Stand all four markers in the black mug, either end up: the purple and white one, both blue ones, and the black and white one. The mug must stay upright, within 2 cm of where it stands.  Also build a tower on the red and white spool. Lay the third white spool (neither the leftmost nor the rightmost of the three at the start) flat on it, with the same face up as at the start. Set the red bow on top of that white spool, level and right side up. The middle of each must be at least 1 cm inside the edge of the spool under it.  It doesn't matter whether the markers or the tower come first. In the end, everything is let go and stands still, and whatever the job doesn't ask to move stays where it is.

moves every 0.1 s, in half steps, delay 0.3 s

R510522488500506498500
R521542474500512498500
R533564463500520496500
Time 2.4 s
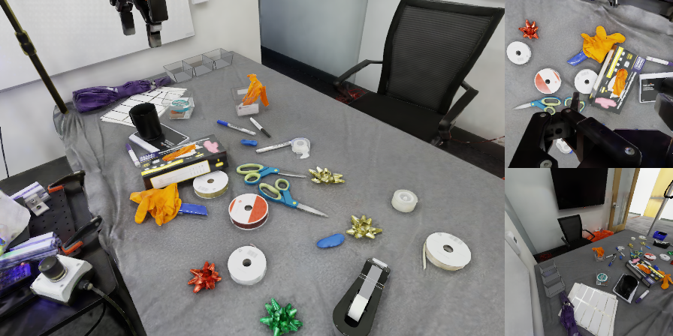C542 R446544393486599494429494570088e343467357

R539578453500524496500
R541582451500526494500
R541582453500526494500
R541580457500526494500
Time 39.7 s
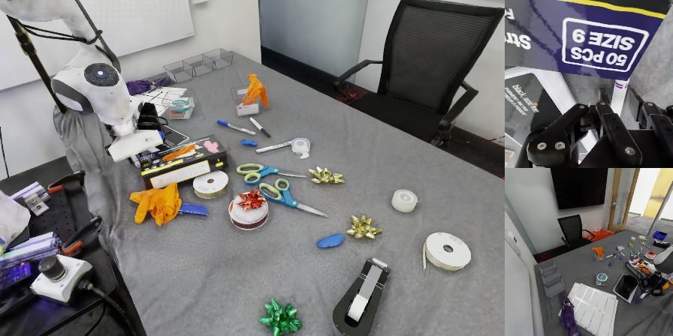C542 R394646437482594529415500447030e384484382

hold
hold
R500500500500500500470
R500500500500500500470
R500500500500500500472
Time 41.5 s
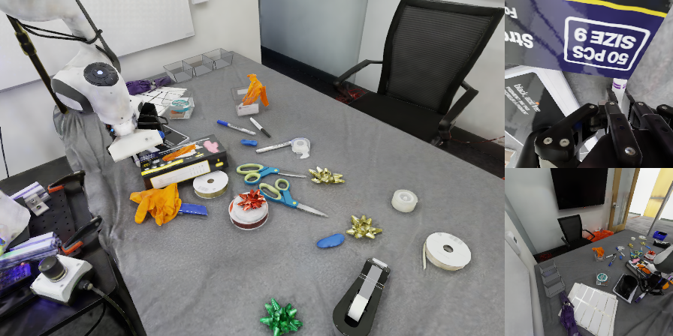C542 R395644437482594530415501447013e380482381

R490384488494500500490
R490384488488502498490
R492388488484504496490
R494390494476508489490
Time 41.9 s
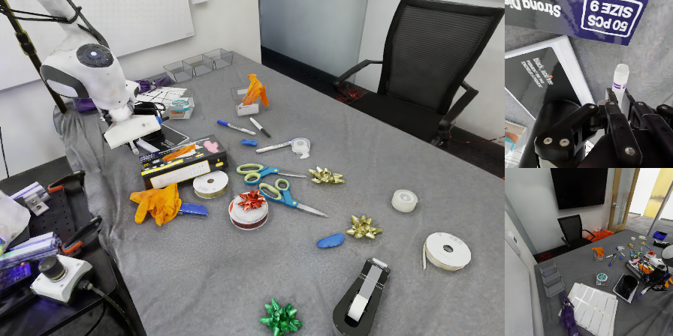C542 R396630439482593532416502446013e365474378

R494392500470510483490
R496394504462514479490
R496396508459516475490
R502398514457518471490
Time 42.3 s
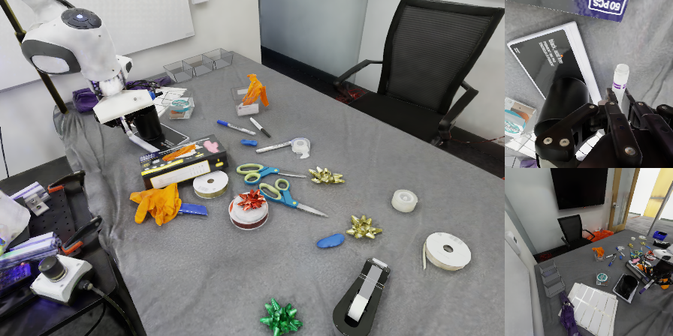C542 R397615440486596525415502447013e343469375

R510398516455518469490
R516408518455520467490
R522418521453520467490
R523432525453522467490
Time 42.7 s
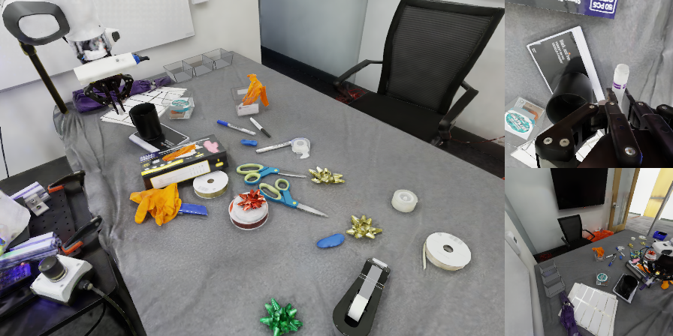C542 R396601443500600506413503451013e325469374

R525444529455522467490
R525456535455522467490
R527466541457522467490
R525476545463520473490
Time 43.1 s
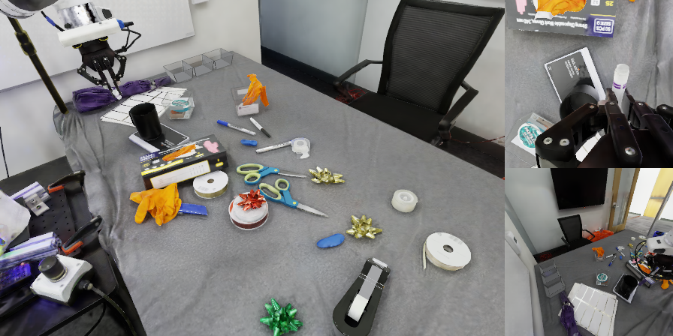C542 R397591446517597481411507455013e318472379

R523478545476516479490e575504554
R525476547476518479490
R521472536484514482490
R523474537481512478490
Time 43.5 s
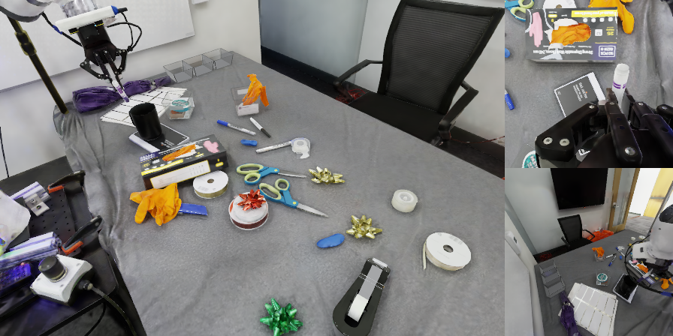C542 R399591449529586458409511459013e321474389

R523476535477512473490
R523476535477512471490
R521478534481510474490
R521480534481510474490
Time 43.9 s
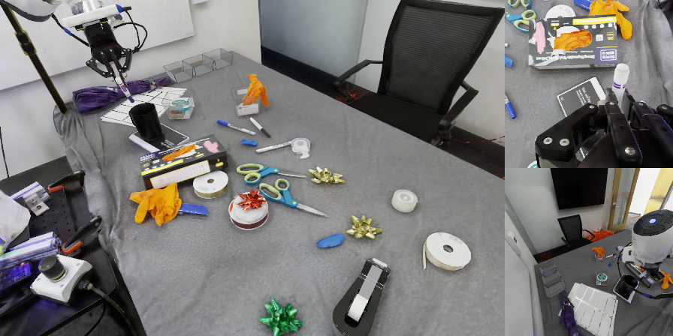C542 R400591452531580449408511462013e323478398

R519478534483510474490
R519476538483512476490
R517476538485510476490
R515474534490510480490
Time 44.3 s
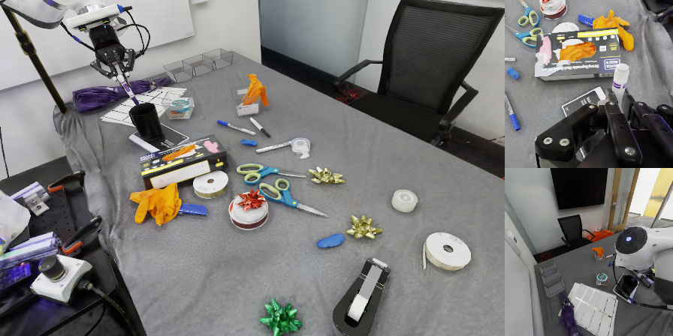C542 R401592454536571439408515463013e317486408

R513474530496508484490
R509472526500506488490
R507470524504506490490
R503470524504506492490
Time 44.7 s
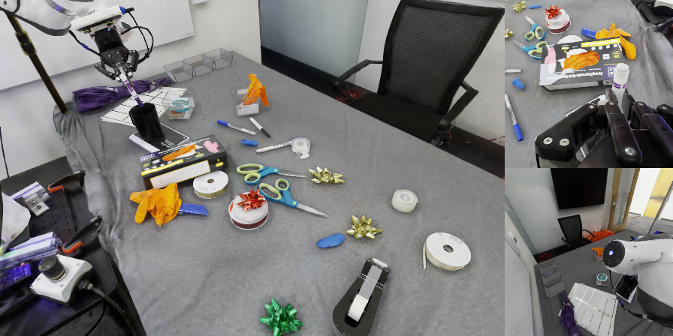C542 R402592456539563433409517463013e314492415

R503470522504506492490
R504474520504504494490
R504482512504502494490
R502490504
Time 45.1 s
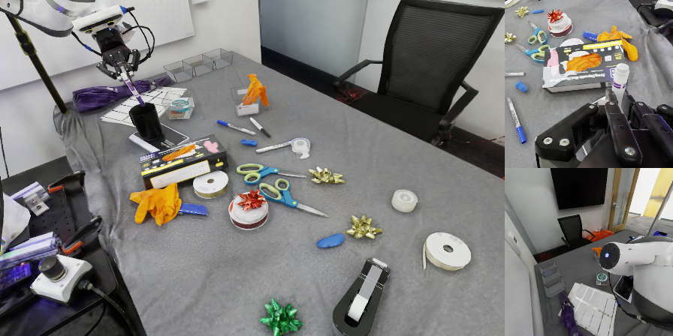C542 R403591457539562432408519465013e314494416

R502496498
R502496496
R502496494
R502496496
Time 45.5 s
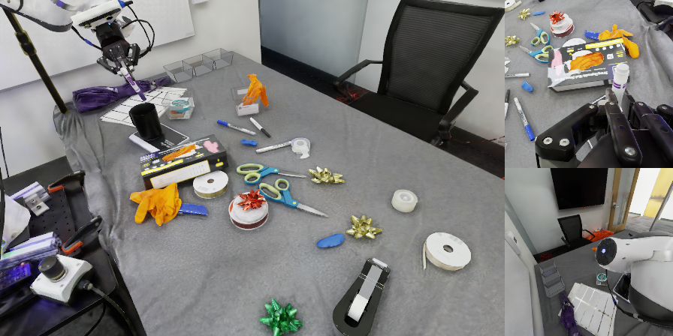C542 R403589460540563433408522466013e314494416

R500498496
R500498496
R498500496
R498500496
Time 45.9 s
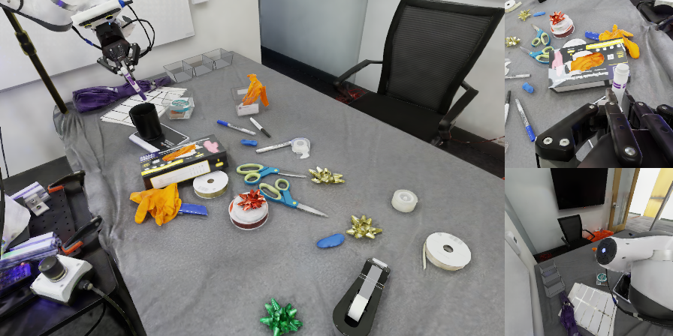C542 R403589459540563433408522466013e314494416

R498502496
hold
hold
hold
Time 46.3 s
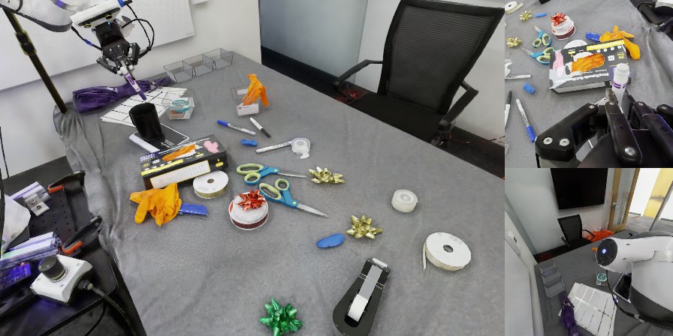C542 R403588459540562433409522466013e314494416

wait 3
R500514504
R500526506
R500538508
R500548510
R502556510
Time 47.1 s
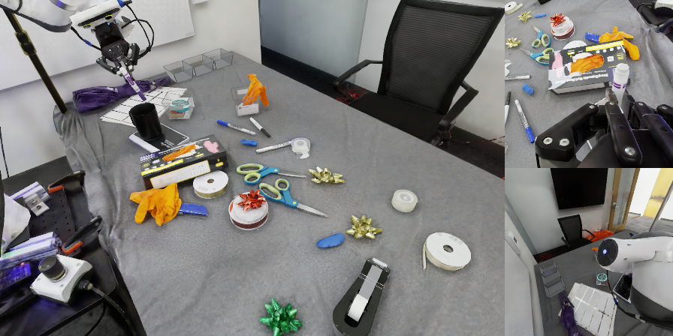C542 R403589459540562433409522466013e314494416

R506562510
R508566510
R508568510
R508568510
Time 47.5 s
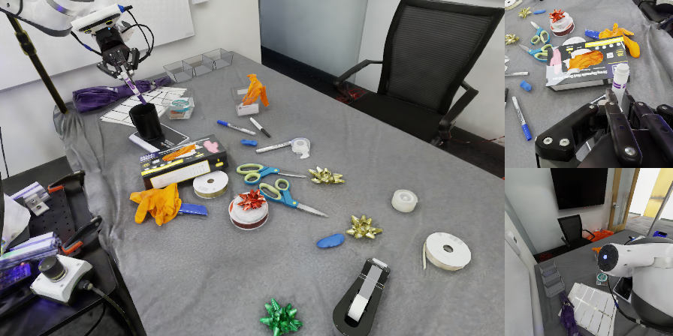C542 R402593459541562433409522465013e314495417

R506568510
R506554510
R506552510
R506548510
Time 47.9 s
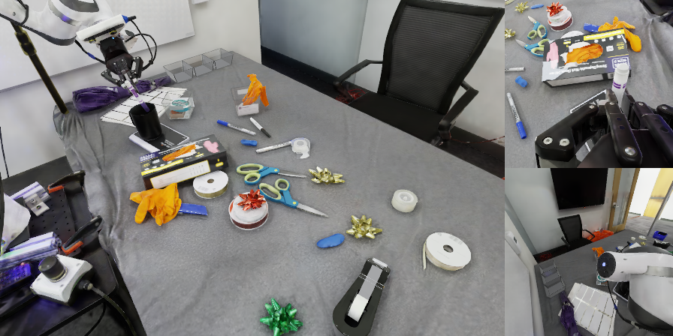C542 R403600459541562433409522465013e314498419

R506548512
R506542510
R504540510
R504540510
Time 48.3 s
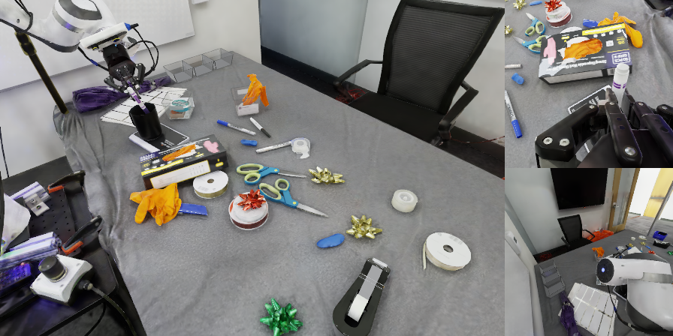C542 R403605459541562433409522464013e314500421

R504542510
R504542508
R504542508
R504536508e495534522
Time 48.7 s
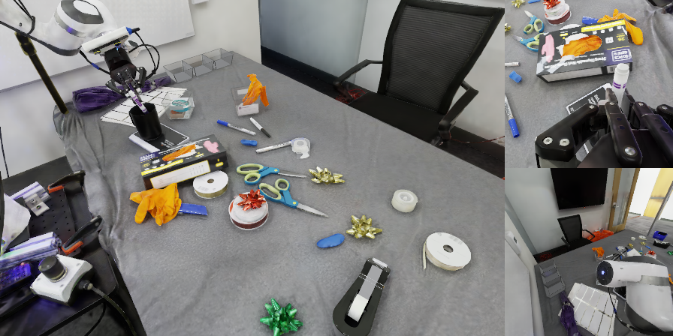C542 R403607459541562433409522464013e313501422

R504530508
R504526508
R506522510
R506520510
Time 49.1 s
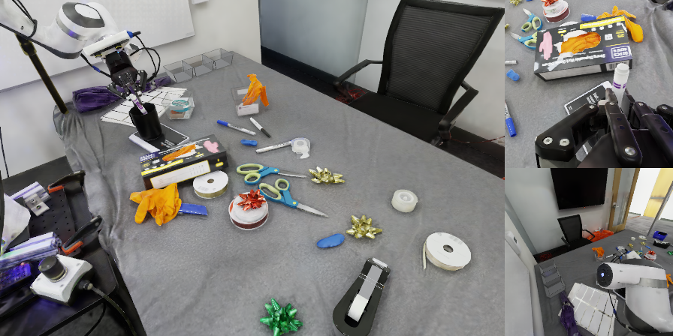C542 R403610459541562433409522465013e313503423

R506516510
R508512508
R506506506
R504502504
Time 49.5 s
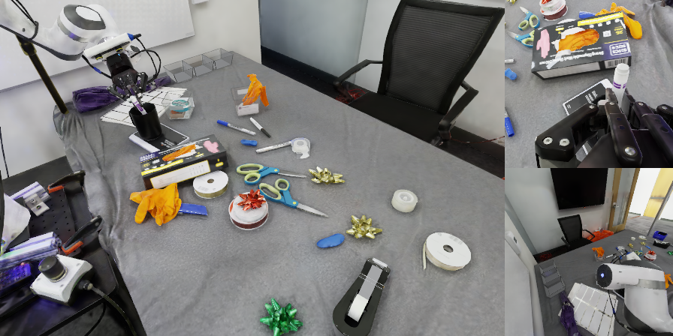C542 R403612459540563433409523466013e313504424

hold
hold
R496498498
R496498498
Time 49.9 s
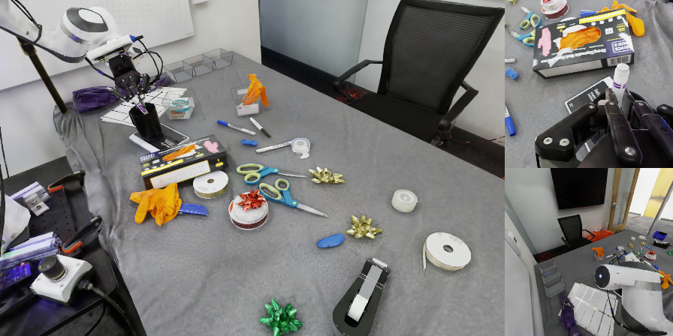C542 R404613460541562433409523466013e312506425

R496498496
R496498496
R496498496
R496498496
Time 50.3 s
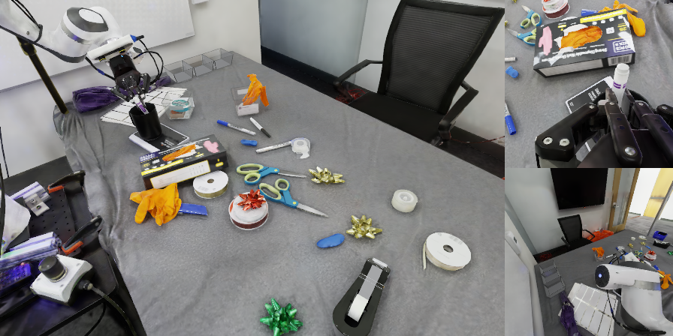C542 R404613460541562433409523465013e313506426

R496498496
R496498496500502502514
R496498496500502502512
R496498496500502502512
R496500496500500502505
R496500496
R496500496
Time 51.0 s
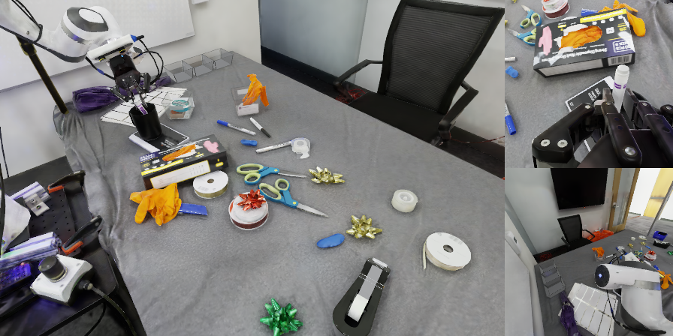C542 R404612460541562433409523466025e313506425

hold
hold
hold
hold
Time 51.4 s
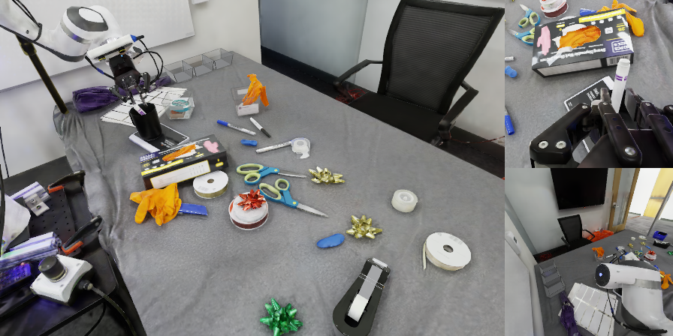C542 R403612460540563433409522466025e313505425

hold
R494482514
R487464528
R509466540500492504500
R533472551504482508500
R565490546504476512505
R587506540506470514505
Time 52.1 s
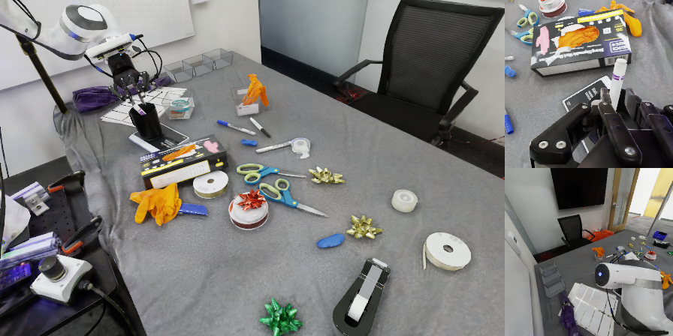C542 R402611462539564434408520465025e314505425

R599520538508468514507
R599528536508468514500
R595532538508468514500
R591532538508466514500
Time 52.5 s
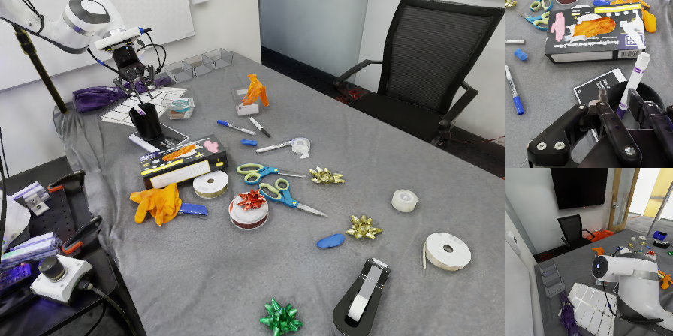C542 R411610467542569440412514455031e318504426

R589530542508466514500
R589528542508466514500e552516519
R589528544508468516500e554520519
R591530544508468516500
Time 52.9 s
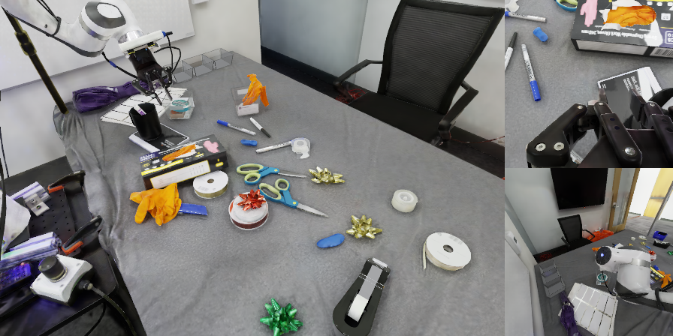C542 R424615471543574449418508443033e325504428

R591536546508468514500
R591540546508470514500
R591544546508470514500
R591546546506472512500
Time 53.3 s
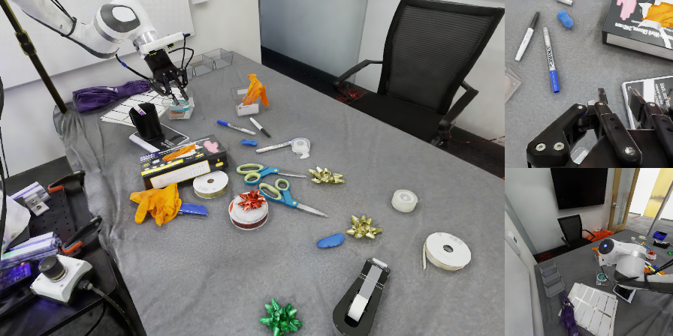C542 R436618475543580458427503431033e334505429

R569538540506480508500
R563540537504482504500
R555540537504484502500
R551540537504486502500
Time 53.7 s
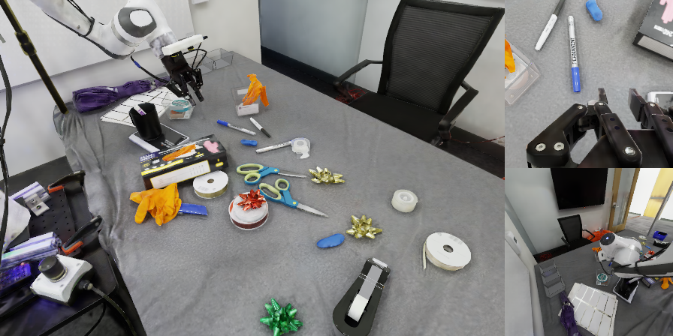C542 R448622478541585466436500423033e344507431

R545538533502488502500
R543536529502490500500
R539534527502492498500
R533534527502494498500
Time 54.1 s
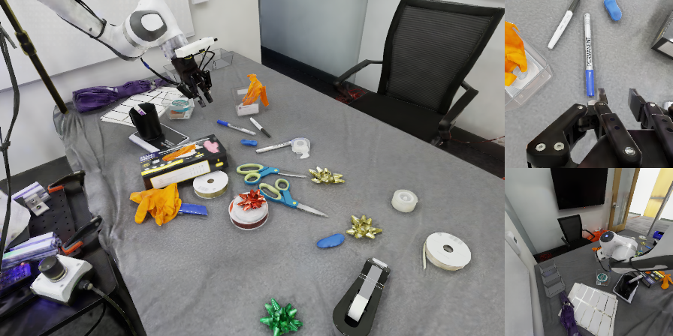C542 R453625480540586469440499420033e349510432

R531534525502494498500
R529532525502494498500
R529532523502494498500
R529530523504494498500
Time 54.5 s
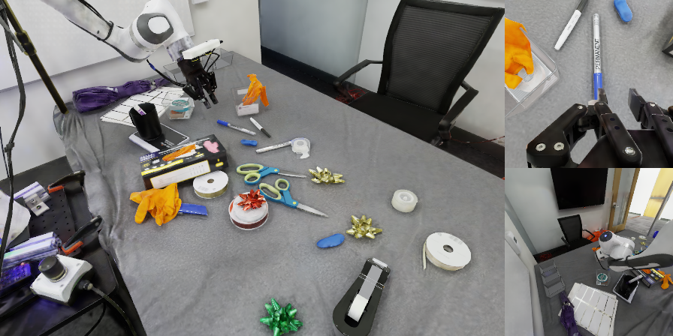C542 R456627482540586470442498419033e352513432

R526528521504494498500
R522524519502494498500
R518522516
R514520516
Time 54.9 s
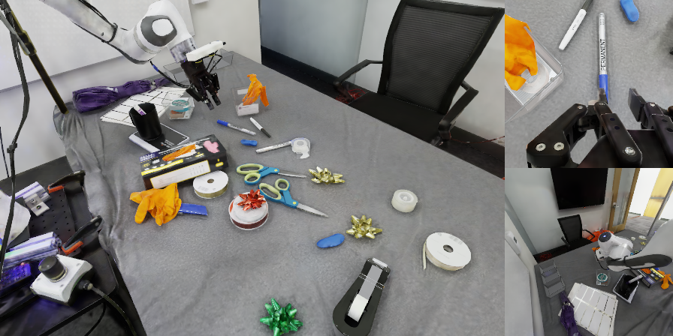C542 R459629483540587470442499418033e354514433

R514520516
R514520516
R512518512
R510514508
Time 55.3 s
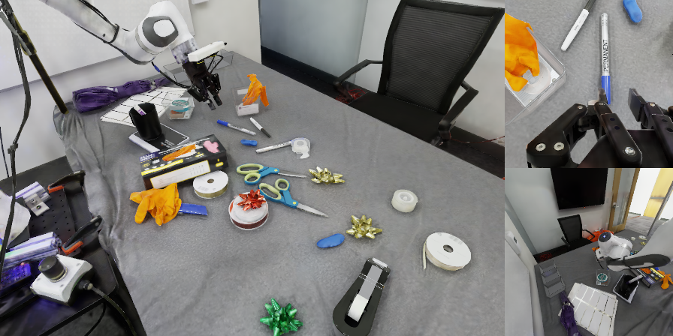C542 R459629483540587471443499418033e355516433

R506506504
R504500504
R500496502
R498494500
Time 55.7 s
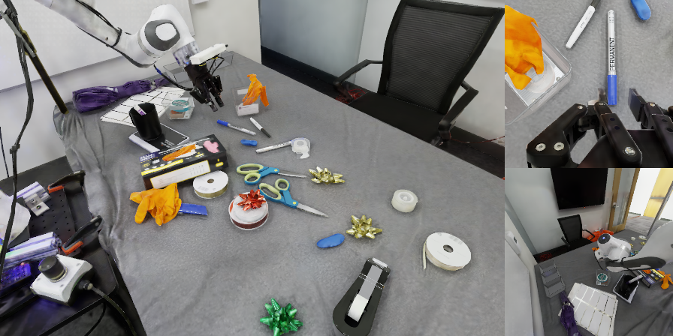C542 R461632484542586472444499417033e355518434

R498496498
R498496496
R498496496
R498496496
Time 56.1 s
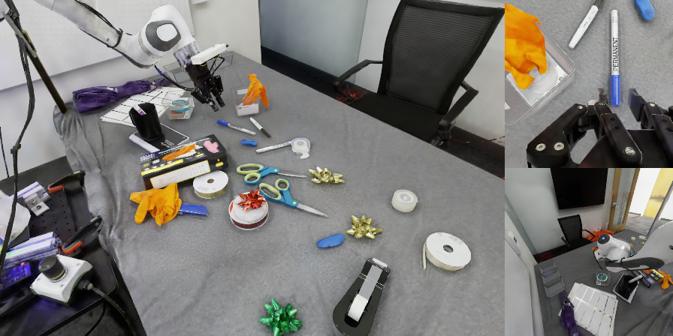C542 R461632485542586472444500417033e356519434

R496496496
R496496496
R496496496
R506512490
R514528484
R518544482500502502500
R520556484
R516554492
R512550500
R508544508
R506540512
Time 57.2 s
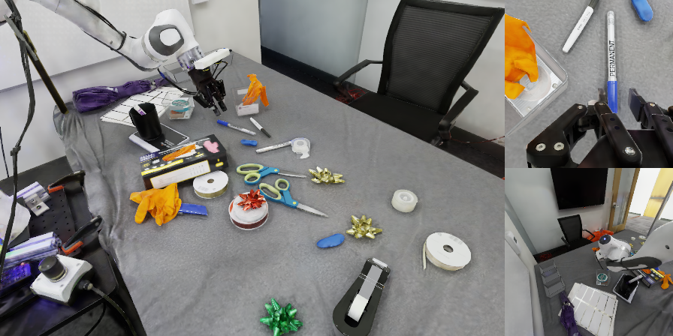C542 R463637481540587471443499418033e358520435

R506536512
R506528512
R506528510
R504528508
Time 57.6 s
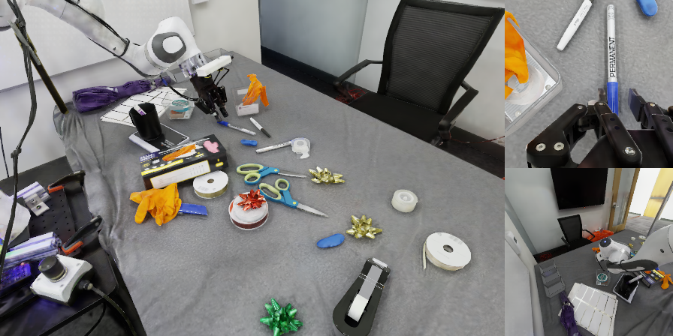C542 R463641481540587471443498418033e359523435

R502528508
R502528506
R502524506
R504520506
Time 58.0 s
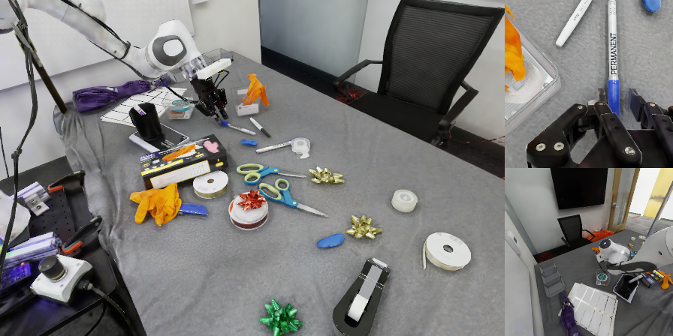C542 R463643481540587471444498417033e359524436

R504516506
R504516506
R504514506
R504514506
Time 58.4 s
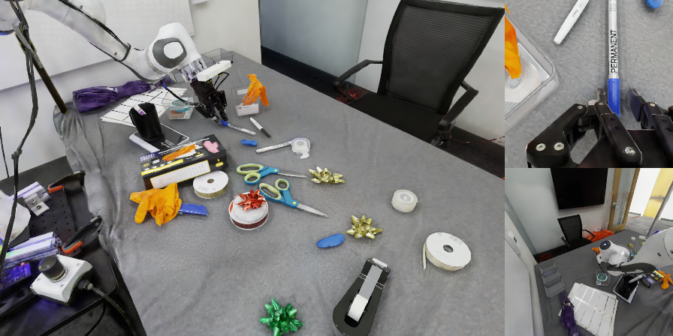C542 R463644480540587471444498417033e359525436

R504510506
R504506506
R502502504
hold
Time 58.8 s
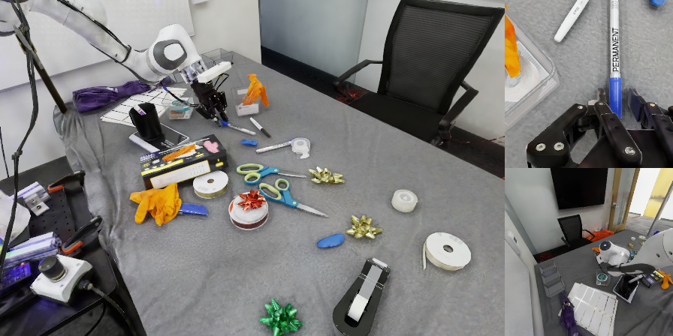C542 R463646481540587471444499417033e359526436

hold
hold
hold
R500500498500500500467
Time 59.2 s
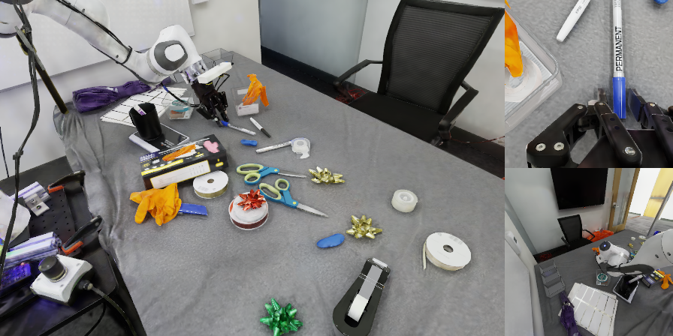C542 R463646482541587472444500417033e359527436

R500500498500500500467
R500500498500500500469
R498500498500500500479
R498500498500500500485
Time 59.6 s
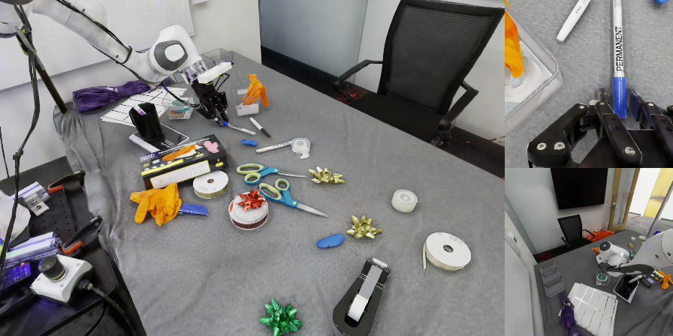C542 R464646482541587472444500417021e359527436

R498500498500500500485
R498500498500500500485
hold
hold
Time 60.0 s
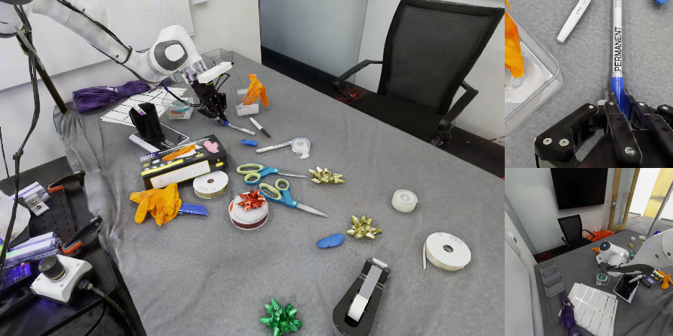C542 R464646482541587472444500417014e359526436

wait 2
R498478498
R498454498
R494426498
R492400496502502502490
R478386487506502508490
R462382479508502514490
R445386473513500522490
R433392468517500526490
